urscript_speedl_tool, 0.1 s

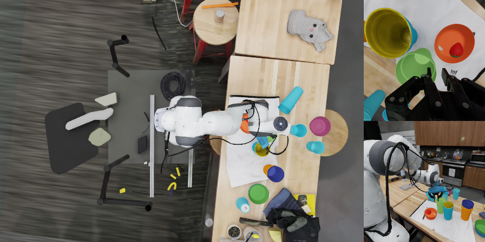R 426 1868 -36, 2 100 -7, -50 7 86, 29. Camera 2015, -2 100 0, 100 2 0

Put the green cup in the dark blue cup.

speedl(in_tool([0.000, 0.000, 0.000, -0.03, 0.00, 0.04]), a=5)
rq_move(171)
